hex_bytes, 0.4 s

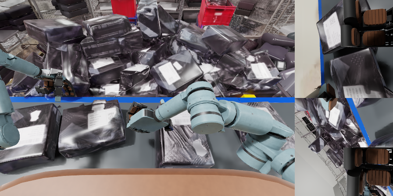R 5 466 361, 6 3 100, 87 -49 -4, 145, tips -80 -43 124, -127 -206 89, -101 -217 86, -14 -82 62, 5 -92 53. L -419 496 440, 4 62 -78, -33 75 57, 145, tips -81 47 121, -118 210 87, -91 221 84, -12 83 62, 8 91 53. Base. Head 0 49. Camera 723, 0 75 66, 100 0 0

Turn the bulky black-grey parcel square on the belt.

77F70E70068D4658B2008800800800800800800800800800800800800800800800800800800800800800019800800800800800800800800800800800800800800800800800800800800
